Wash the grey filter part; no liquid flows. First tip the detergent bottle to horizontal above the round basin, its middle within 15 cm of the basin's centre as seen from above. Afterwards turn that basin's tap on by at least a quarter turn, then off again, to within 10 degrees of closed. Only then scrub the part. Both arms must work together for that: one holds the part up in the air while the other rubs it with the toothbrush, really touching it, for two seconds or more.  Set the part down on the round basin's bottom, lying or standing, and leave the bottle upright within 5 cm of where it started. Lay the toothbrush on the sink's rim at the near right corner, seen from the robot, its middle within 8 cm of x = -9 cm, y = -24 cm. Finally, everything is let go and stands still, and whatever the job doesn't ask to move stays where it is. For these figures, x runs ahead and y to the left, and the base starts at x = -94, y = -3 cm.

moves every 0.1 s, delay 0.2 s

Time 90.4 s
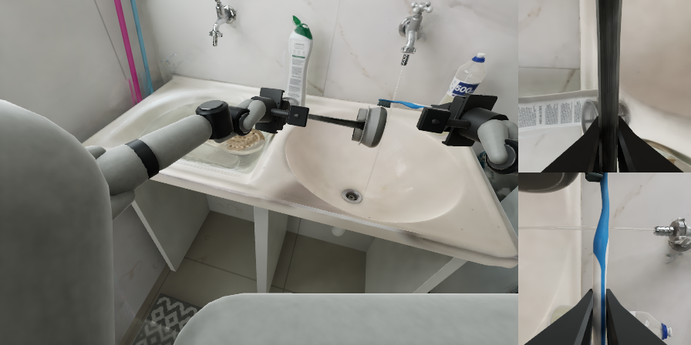C546 R599576377484528595510405530010e623526257 L522592398564547561484586451012e440557296

R488504501
R490503501
R497504499
R504504497
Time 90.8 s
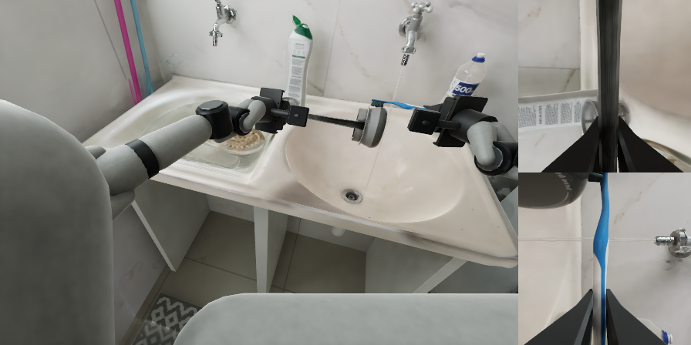C546 R595577378484527595511405529010e623528257 L522592398564547561484586451012e440557296

R509504495
R512504495
R513505495
R511505495
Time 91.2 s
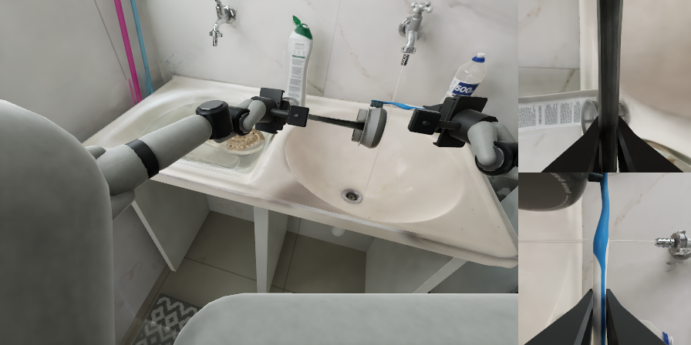C546 R595577377483527595511405529010e623528257 L522592398564547561484585451012e440557296

R503504498
R496504500
R491504501
R488504502
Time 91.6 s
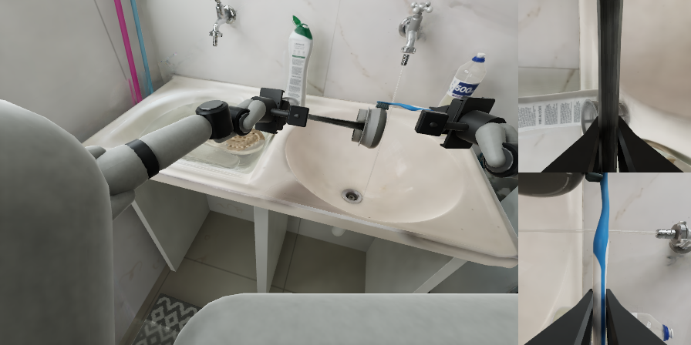C546 R598577376483528595510405529010e623526257 L522592398564547561484585451012e440557296

R488504502
R490503501
R496503499
R503503497
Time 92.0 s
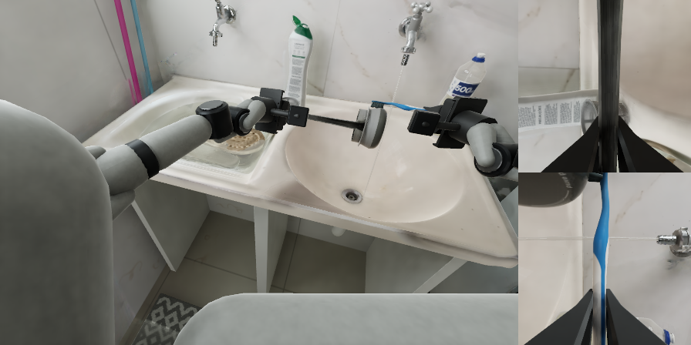C546 R595577377484527595511405529010e623529257 L522592398564547561484585451012e440557296

R509504496
R512504495
R513504495
R511504495
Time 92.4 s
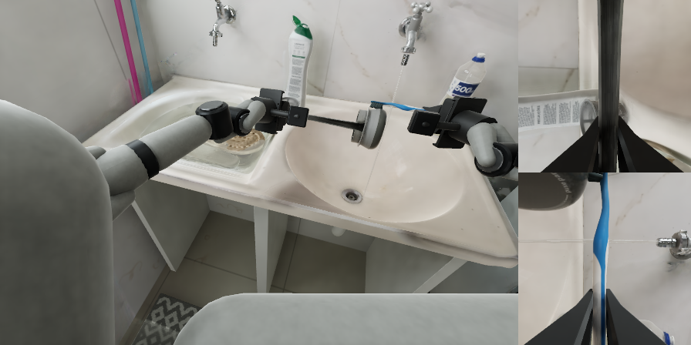C546 R595577377483527595511405529010e623528257 L522593398564547560484585450012e440557295

R503504498
R496505500
R492504501
R488504502
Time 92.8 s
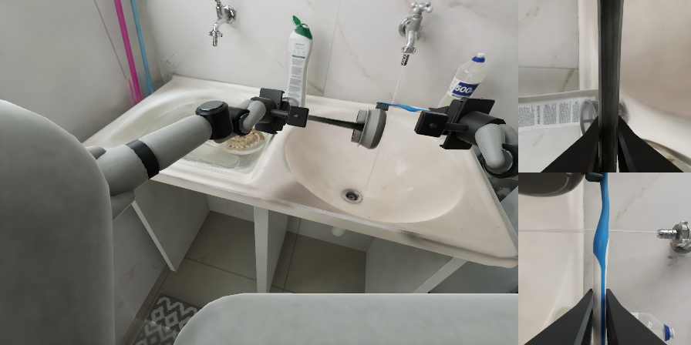C546 R598577376483528595510405530010e623526257 L522593398564547560484585450012e440557295

R487504501
R489503501
R497503499
R504504497
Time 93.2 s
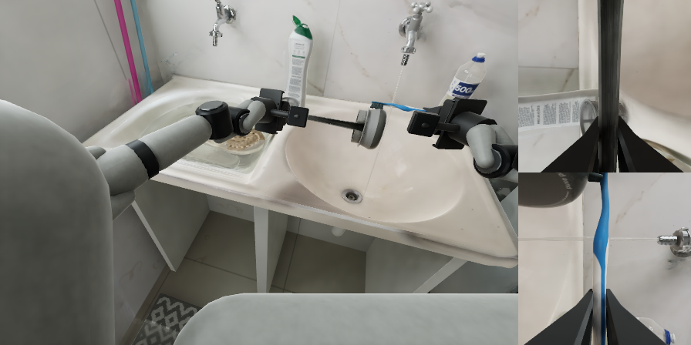C546 R595578377484527595511405529010e623529257 L522593398564547560484585450012e440557295

R508504496
R511504495
R513504495
R512504495
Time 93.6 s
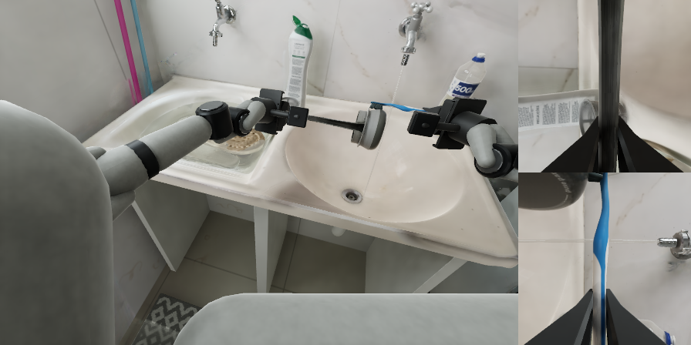C546 R595578377483527595511405529010e623528257 L522593398564547560484585450012e440557295

R503504498
R496504500
R492504501
R489504501
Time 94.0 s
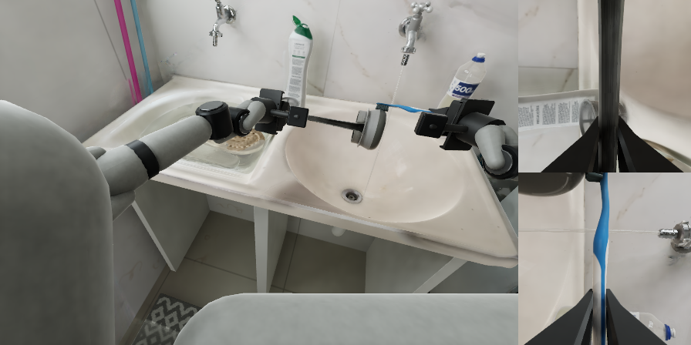C546 R598578376483528595510405530010e623526257 L522593398564547560484585450012e440557295

R490504501
R492504501
R492504500
R492503500
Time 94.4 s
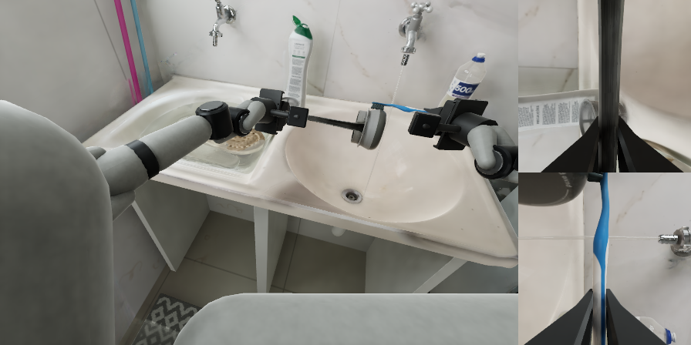C546 R595578377484527595511405529010e623529257 L522593398564547560484585450012e440557295

R497503499
R501504497
R503504497
R504503497
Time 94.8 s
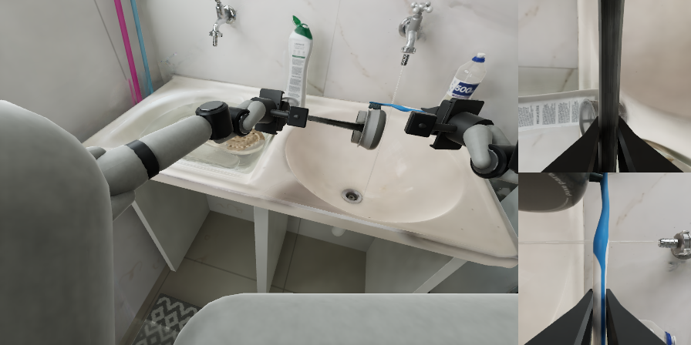C546 R594578377484527595511405529010e623529258 L522593398564547560484585450012e440557295

R503504497
R505505497
R506505497
R507505496
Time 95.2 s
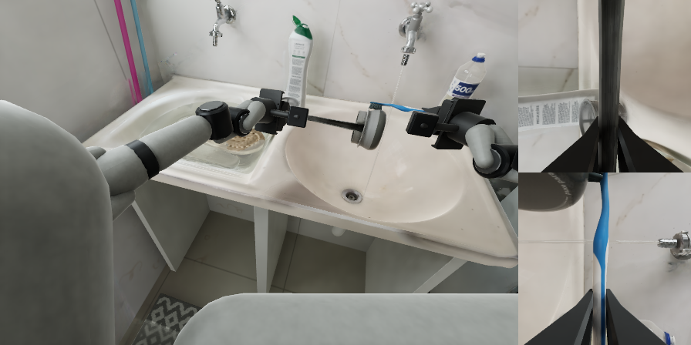C546 R594578377483527595511405529010e623528257 L522593398564547560484585450012e440557295

R507505496
R507505497
R507505497
R507505496
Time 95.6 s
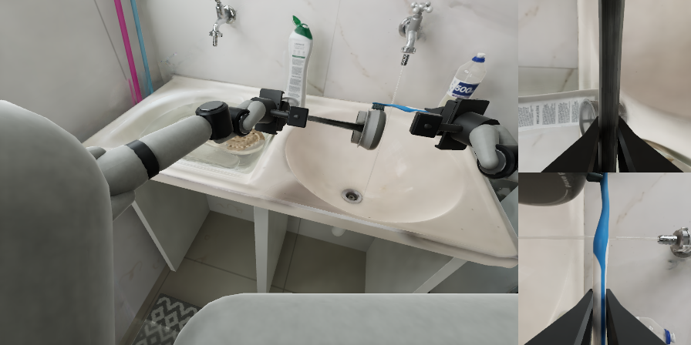C546 R596578376483527595510405529010e623527257 L522593398564547560484585450012e440557295

R507505496
R507506497
R505506497
R503505497
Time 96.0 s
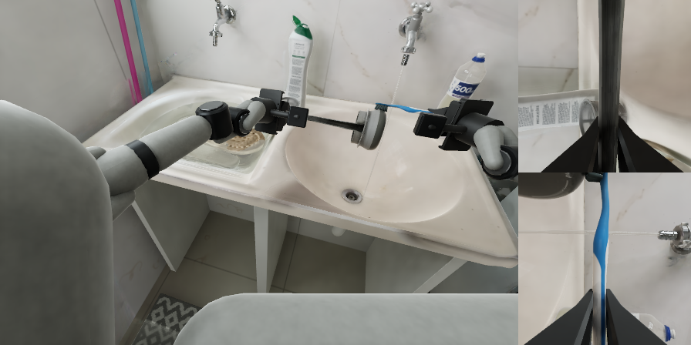C546 R597578376483527595510405529010e623526257 L522593398564547560484585450012e440557295

R502505497
R502505498
R502505498
R502505498
R501504498
R501503498
R501502499
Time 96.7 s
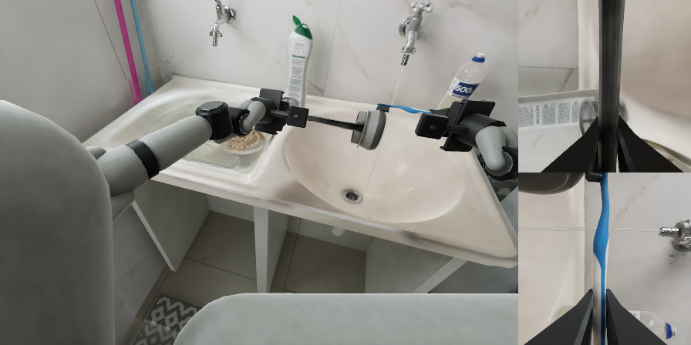C546 R598578376483527595511405529010e623526257 L522593398564547560484585450012e440557295

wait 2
R501500499 L501498500501500500490
R501499500 L501499500501501501490
R503497500 L504498499503502502490
R504494501 L506498499504502503490
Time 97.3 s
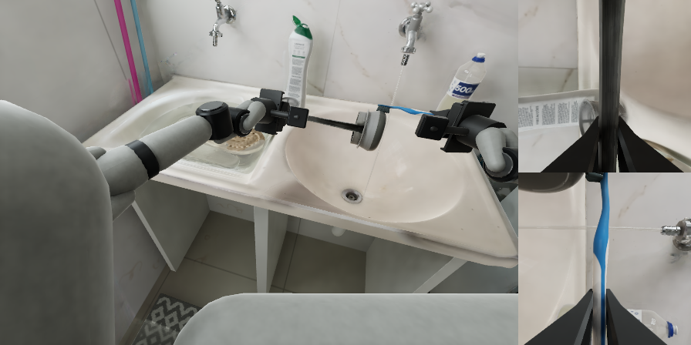C546 R599579375483528595511405530010e623526257 L522593397564547560484585450012e441557296

R505491501 L508498498505503504490
R505487502 L510500496505504506490
R506485503 L512501495505505507490
R507484503 L513502494506505507490
